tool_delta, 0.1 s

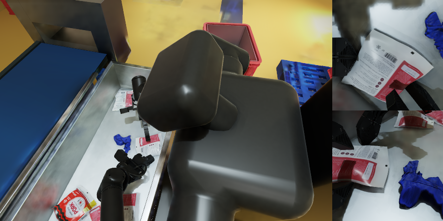R -109 958 462, 18 66 -73, -16 75 64, 62. L -82 971 338, 38 82 42, 55 -57 62, 0. Camera 995, 0 82 57, 100 0 0

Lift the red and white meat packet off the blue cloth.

R497509492500501501498 L508502503501500500500
